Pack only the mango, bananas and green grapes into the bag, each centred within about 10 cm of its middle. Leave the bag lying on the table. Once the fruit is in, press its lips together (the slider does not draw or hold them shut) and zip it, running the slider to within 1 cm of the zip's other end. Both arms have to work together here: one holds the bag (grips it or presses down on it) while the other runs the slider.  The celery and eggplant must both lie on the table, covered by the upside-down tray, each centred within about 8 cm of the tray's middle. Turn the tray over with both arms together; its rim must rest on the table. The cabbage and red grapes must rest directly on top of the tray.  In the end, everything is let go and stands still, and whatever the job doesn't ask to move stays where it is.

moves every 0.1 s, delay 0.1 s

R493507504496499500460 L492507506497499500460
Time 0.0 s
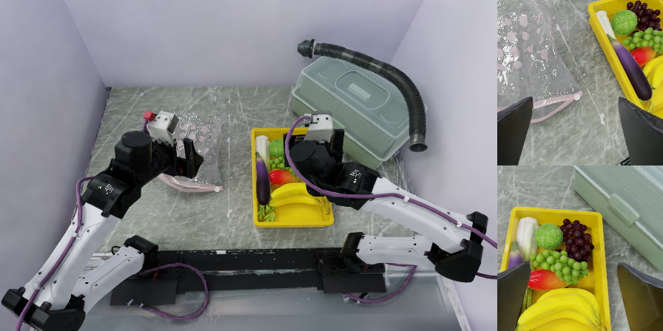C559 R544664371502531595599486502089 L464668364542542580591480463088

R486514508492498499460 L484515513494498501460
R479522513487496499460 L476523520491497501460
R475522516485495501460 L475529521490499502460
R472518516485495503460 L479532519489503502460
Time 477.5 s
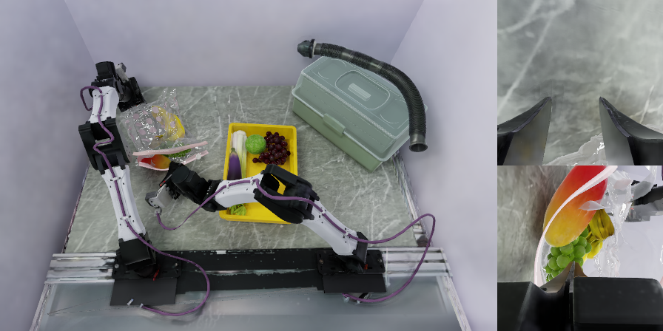C559 R437718382426537556468407519000 L396724455506576565592471526040

R500503500 L498446503511501506461
R501503500 L499430500512500506488
R501504500 L500421497512500506495
R501504500 L501418494511500506500
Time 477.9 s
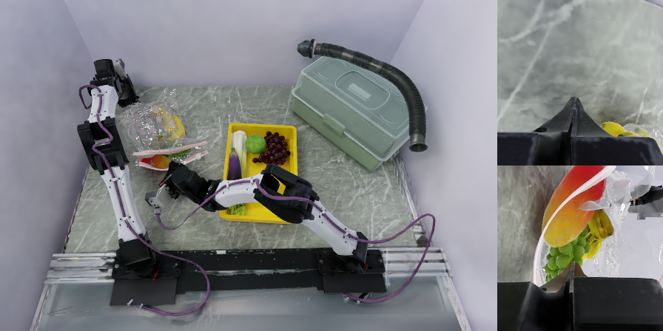C559 R437717382426537556468407519000 L396716456504572569593471524000

R501504500 L503423490509500506500
R501504499 L504429487507500506500
R501504499 L504442488505500505500
R501503499 L504445478504498505500
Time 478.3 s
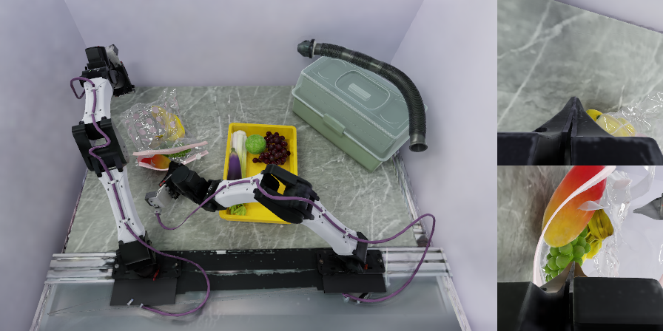C559 R437717382426537556468407519000 L396703455503568573593472522000

R501503500 L503447467502496504500
R501503500 L503448456500494504500
R501503500 L502454451499493504500
R501503500 L501464448498492503500
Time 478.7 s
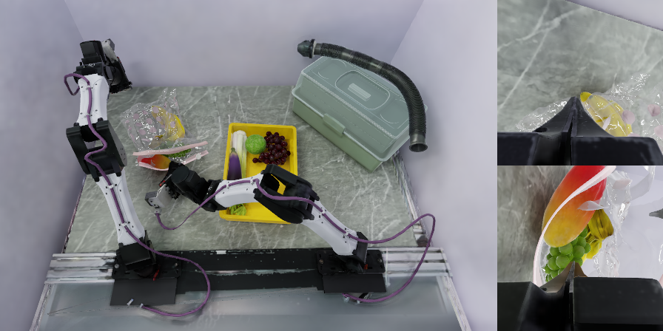C559 R437717382426537556468407519000 L398691446499567574594475524000

R501503500 L500478444496491501500
R501503499 L499486457496492501500
R501503499 L499488458496491500500
R501503499 L497486457496491501500
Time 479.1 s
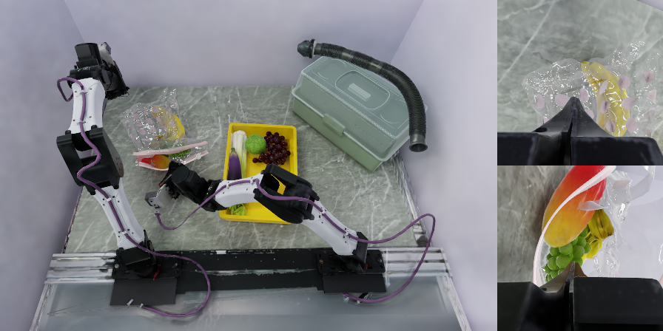C559 R437717382426537556468407519000 L400687434496570571593476529000

R501503500 L497489447494489500500
R501503500 L496485456497491501500
R501503500 L495484454497490501500
R500503500 L495488452496490501500
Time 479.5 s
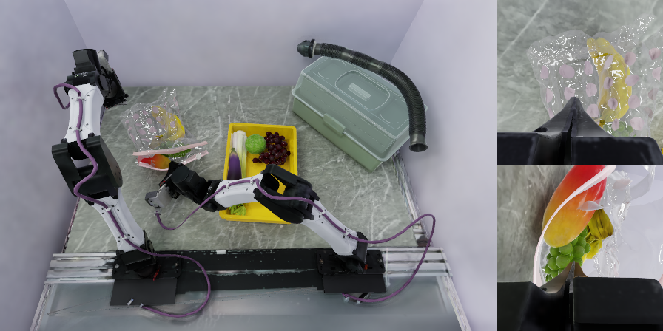C559 R437717382426537556468407519000 L401685423493573568591477534000

R501503500 L496494444493489500500
R501503500 L496494454494490500500
R501503500 L495502456494492497500
R500503499 L495513457494494494500
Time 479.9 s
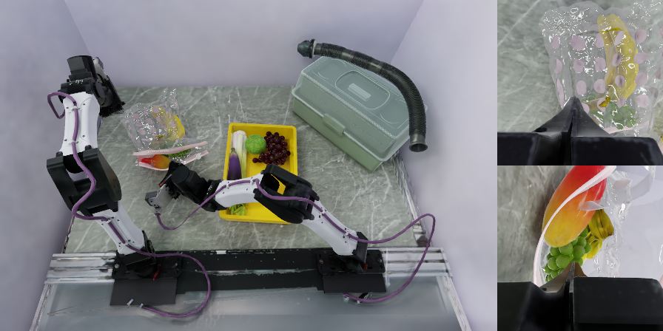C559 R437718382426537556468407519000 L401684412490576564589478540000

R500503499 L495525451492495492500
R500502500 L496531456492497489500
L499531464494500487500
L502533471495503486500
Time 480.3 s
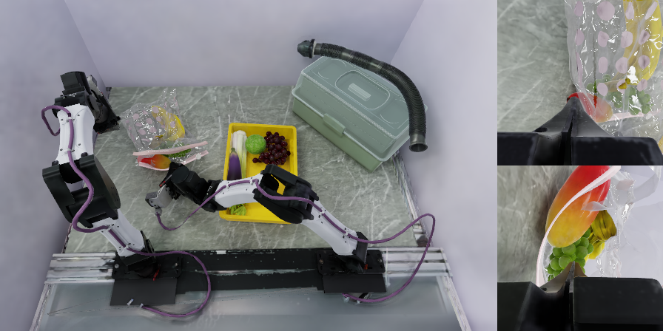C559 R437719382426538556467408519000 L398693401492582557585476547000

L503524479497504489500
R503500501500499499500 L504525481498505489500
R506502503499498499500 L503529483499506489500
R508504505498497498500 L502540478497506487500
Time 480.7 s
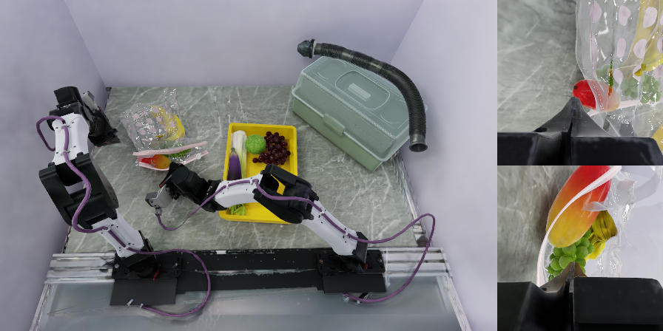C559 R437719382426538555467408519000 L398702394504584553582467547000

R511507507497496497500 L502545479496505488500
R513505510497496496500 L504543485497505490500
R510500507498497498500 L506530491499505493500
R506498505497496496500 L507524496501504496500
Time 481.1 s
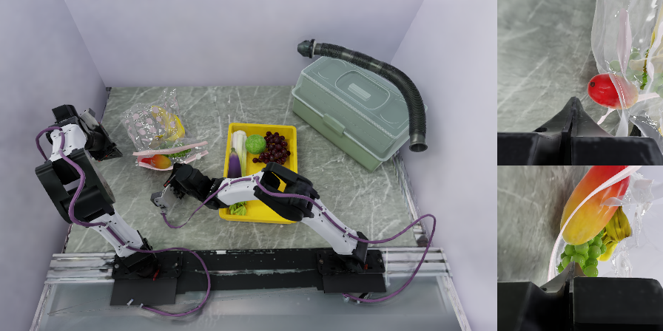C559 R440723384426543552463410521000 L397714389513586549579461547000

R502495503497494496500 L506521498502503498500
R501496503496494494500 L506523498
R502494503496495495500 L505519497
R501493505495496494500 L507516498
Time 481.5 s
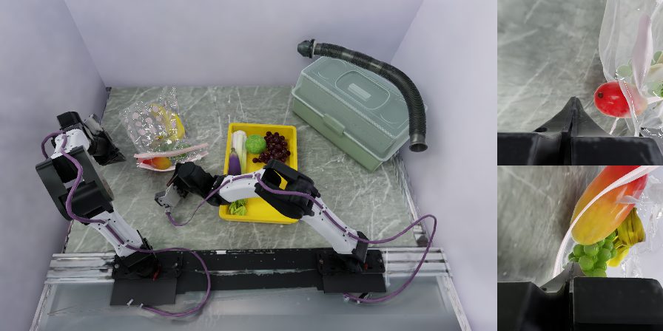C559 R441726385426548548457412521000 L398720389514585550580460546000

R500494505495496494500 L509513499
R499495506495495493500 L511513498
R500495506496496494500 L510512497499501497500
R500498505496496494500 L513511497498501497500
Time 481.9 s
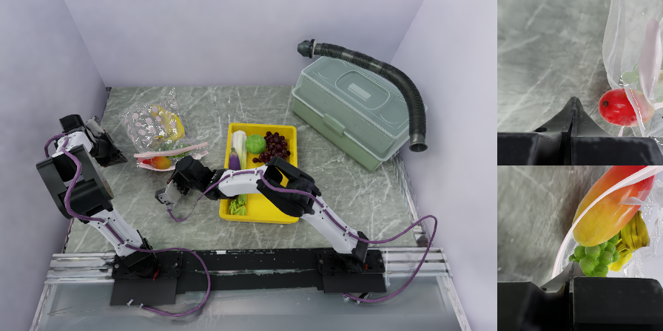C559 R440725387427552544453415523000 L397722390514585551580460545000

R500502504495496493500 L514509498498501497500
R499504504495496493500 L516508498498500497500
R498504504496497495500 L514508497498500497500
R499503503497498497500 L511508495497499497500
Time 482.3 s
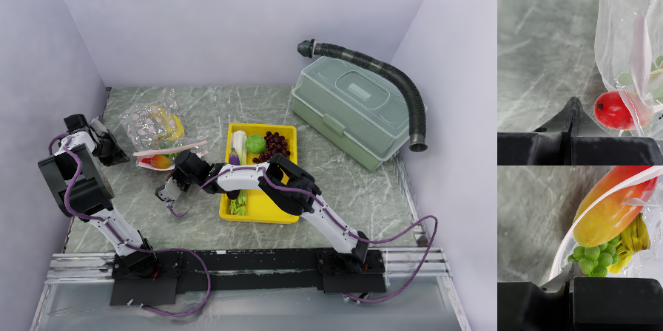C559 R440725388429558540447419524000 L399723391515584552581460543000

R500501501498499498500 L508507494497499497500
L507507493497499497500
L507506493497499497500
L507506493497499498500
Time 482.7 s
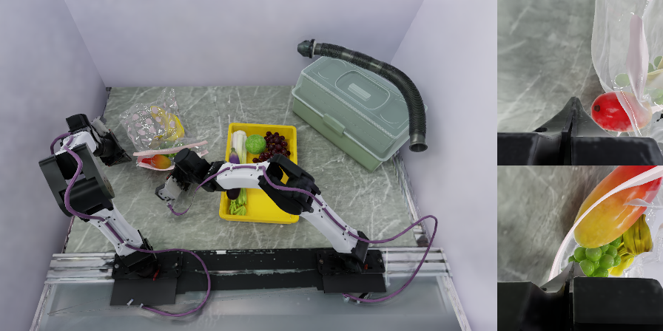C559 R440726388429559539446420525000 L400724392515584552581459543000

L506505493497499498500
L505503495
L502501497
L501500498
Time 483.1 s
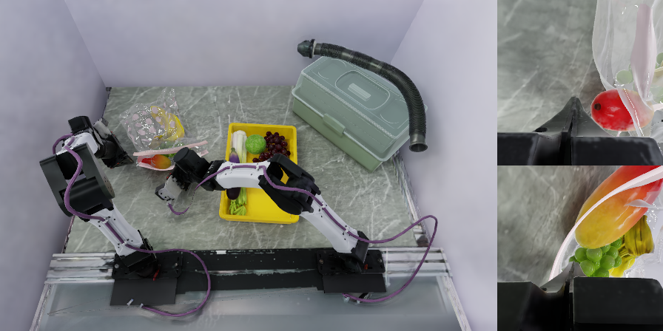C559 R440726388430561538445420525000 L402725390516585550580459544000

L501500498
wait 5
R497501501500501500500
R494502502499503500500
R493502502499503499500
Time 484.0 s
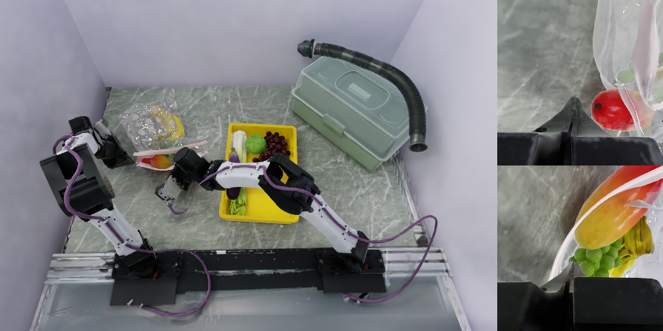C559 R439726389430560538445420525000 L402725390516585550579459545000

R494502501498504499500
R495502499498504499500
R496502498498505499500 L499498500
R495501497498504500500 L499498500
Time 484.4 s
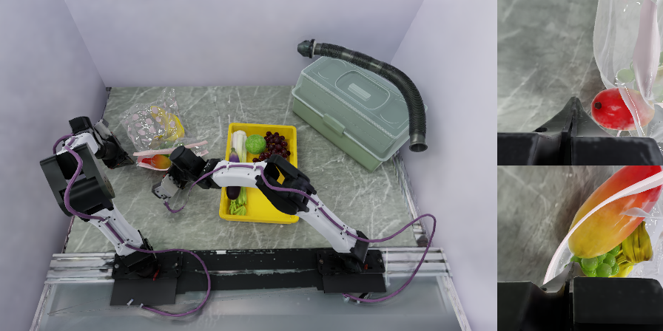C559 R437727390430561538445421526000 L402725390516586549579459545000

R494501495499504500500 L499498501
R493501493 L499498501
R492500491 L499498501
R491500488 L499498501
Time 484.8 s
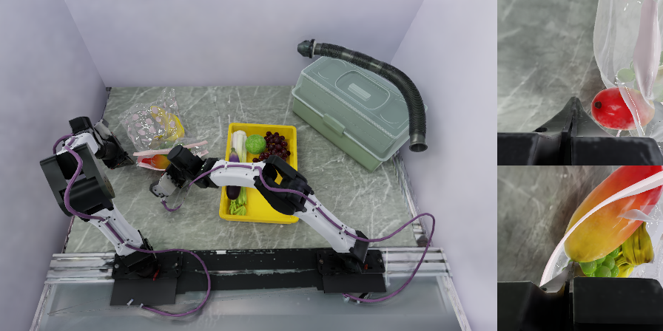C559 R436727391431561539445421527000 L402725390517586549579459545000

R491500487 L499498501
R490500486 L499498501
R489500485 L499498501
R489499485 L499498501
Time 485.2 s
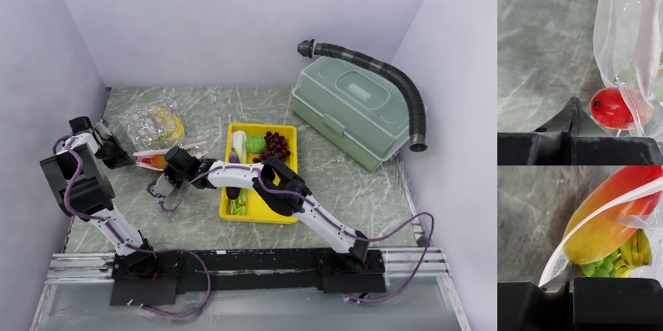C559 R435727391433561541445421528000 L402725390516586549579459545000

R487499483
R486499482
R485499481
R484499480
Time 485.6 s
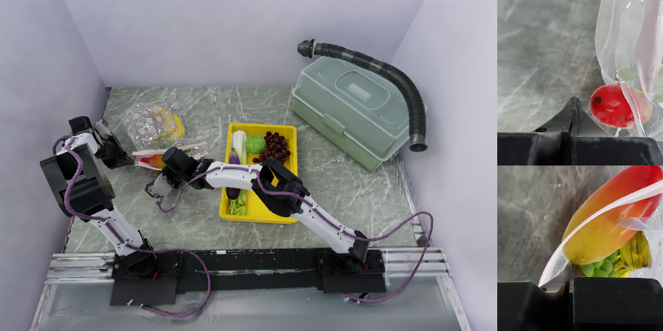C559 R434727390434562542445422529000 L402725390515586549580460545000

R483498479499498502500
R482498478499497503500
R481498476499497503500
R479498475499496504500
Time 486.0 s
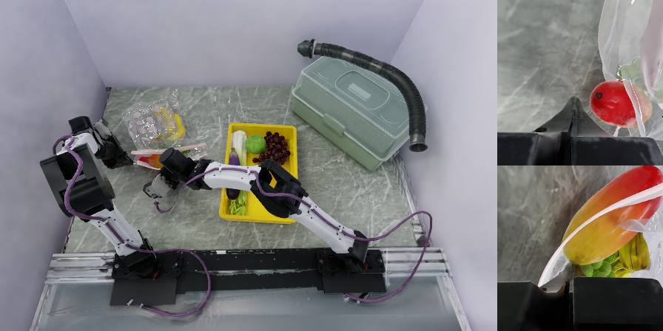C559 R433727390435562544445422529000 L402725390515586549580460545000

R479498474499496504500
R480497475499495504500
R481498475498495504500 L501499501
R481498475498495504500 L501499501
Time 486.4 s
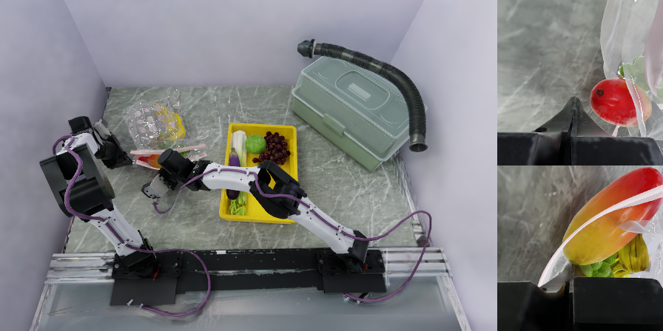C559 R432727390435562545445422529000 L402725390515586549579460546000

R481497475498495504500 L501499501
R481498475498495504500 L501499501
R482498476498495503500 L502499501
R485498480498495503500 L502499502
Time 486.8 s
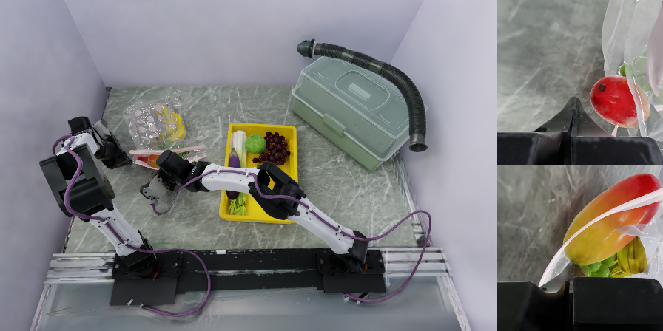C559 R430727388434561544446421529000 L401725390515586549579460546000

R493499491499497502500 L502499501
R506501509
R514502520500505499500
R515503522501506498500
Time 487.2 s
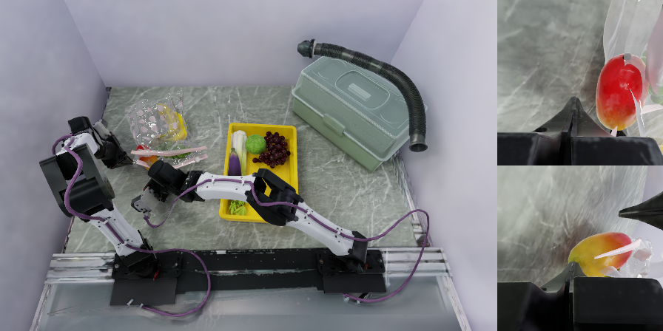C559 R424726378428559536447419526000 L402725390516585550579459545000

R514503519501506498500
R511503512501504497500
R506503503501502498500
R504503498
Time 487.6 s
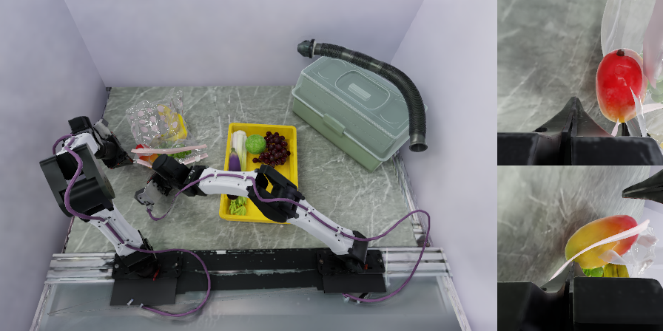C559 R426726383430559539448420528000 L402725390517585550579458545000

R502502497
R501499498
R500498498
R500498498
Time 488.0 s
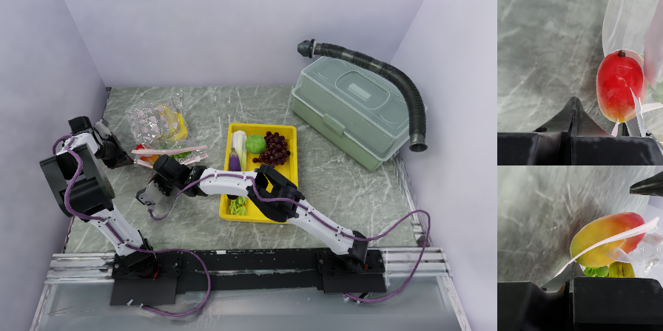C559 R427727384431560540447420528000 L402725390517585549579458545000

R500498498
R500498498
R499497498
R498496498
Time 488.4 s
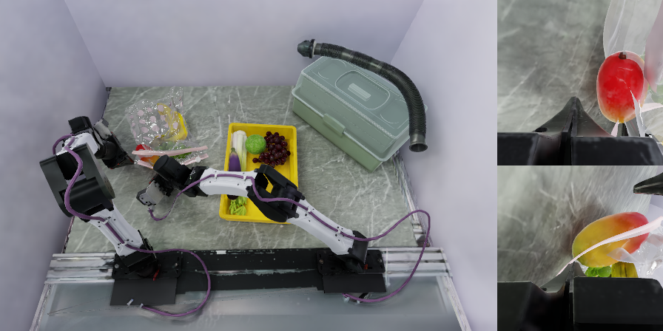C559 R428728384431560540447420529000 L402725390517585549579458545000

R498495498
R498495498
R501495495499501499500
R503494493499502498500
